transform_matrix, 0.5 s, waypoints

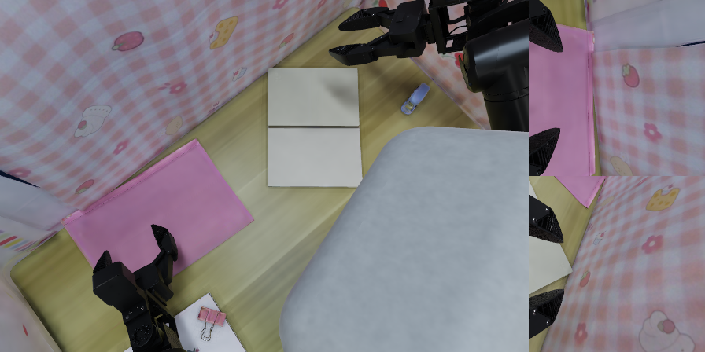R 405 -323 192, 67 48 -57, 47 -87 -17, 60. L 381 220 101, 81 -14 -57, -17 -99 0, 92. Camera 167 58 886, 17 -14 -97, -64 -77 0
right matrix: 0.574 0.470 0.671 0.405 0.151 -0.866 0.477 -0.323 0.805 -0.173 -0.567 0.192; gripper: 0.060
left matrix: 0.559 -0.168 0.812 0.381 -0.094 -0.986 -0.139 0.220 0.824 0.002 -0.567 0.101; gripper: 0.092

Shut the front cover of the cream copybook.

right matrix: 0.623 0.672 0.399 0.454 0.201 -0.631 0.749 -0.301 0.756 -0.387 -0.529 0.082
